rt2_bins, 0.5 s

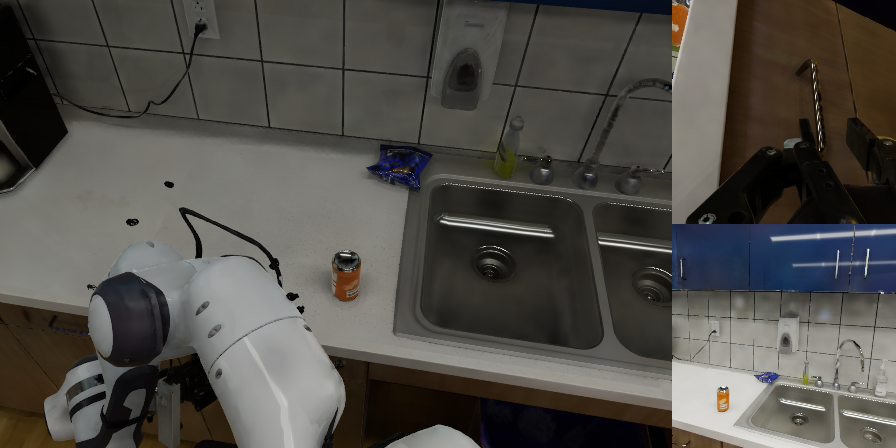R 386 301 81, 58 -75 -32, -47 0 -88, 30. Camera -115 8 1115, 67 11 -74, 16 -99 0

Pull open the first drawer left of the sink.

0 141 112 121 128 128 128 166
